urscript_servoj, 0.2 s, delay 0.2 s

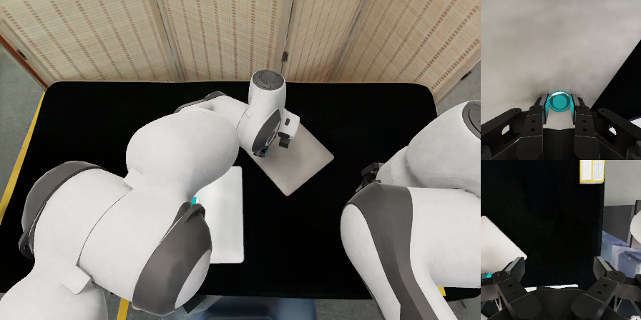R joints 0 -41 0 -155 1 113 45, 325 -247 297, -1 1 -100, -100 1 1, 85. L joints -28 41 0 -98 -2 139 37, 596 -65 34, -1 -2 -100, -95 30 0, 26. Camera 183 -19 852, 41 3 -91, 3 -100 -2
servoj([-0.0060, -0.7218, 0.0039, -2.6975, 0.0185, 1.9666, 0.7857]) # right
rq_move(0) # right
servoj([-0.4838, 0.7134, 0.0000, -1.7044, -0.0322, 2.4200, 0.6379]) # left
rq_move(176) # left

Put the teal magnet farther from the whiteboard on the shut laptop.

servoj([-0.4977, 0.7349, 0.0176, -1.6532, -0.0187, 2.3818, 0.6052]) # left
rq_move(254) # left
